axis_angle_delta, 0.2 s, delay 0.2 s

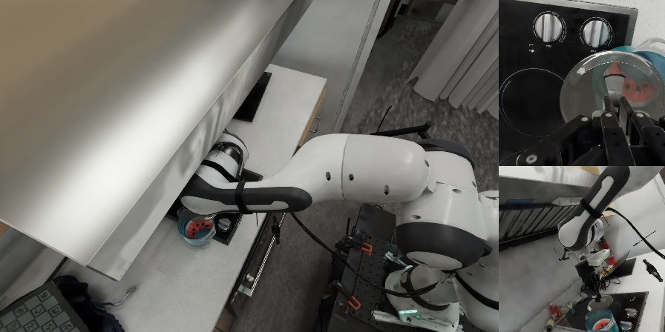R 698 93 337, 2 4 -100, -14 99 3, 11. Camera 410 357 1065, 24 -51 -83, -90 -43 0

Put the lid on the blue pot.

position: 1.0 1.8 -0.2; rotation: -0.32 0.26 -0.91 5.7; gripper: 0.0
